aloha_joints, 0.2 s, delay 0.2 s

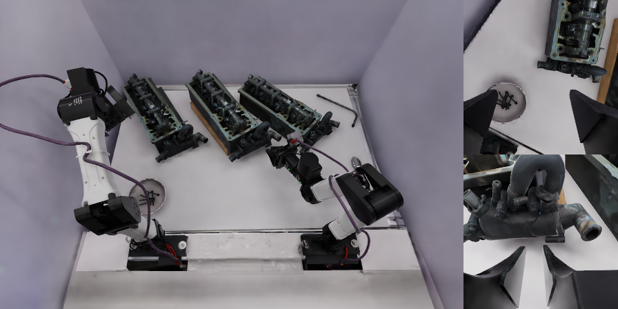R joints 26 90 17 67 -7 9, 337 -112 108, 83 54 -11, 52 -84 -17, 21. L joints 17 85 106 -73 -5 -25, 318 404 311, 55 26 -80, 63 -75 19, 86. Camera -169 40 963, 49 0 -87, -1 -100 -1
[0.298, 1.491, 1.844, -1.273, -0.079, -0.429, 0.99, 0.449, 1.572, 0.301, 1.168, -0.124, 0.151, 0.24]

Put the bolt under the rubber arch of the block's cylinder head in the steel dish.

[0.298, 1.491, 1.844, -1.273, -0.079, -0.429, 0.99, 0.444, 1.612, 0.368, 1.178, -0.128, 0.146, 0.25]
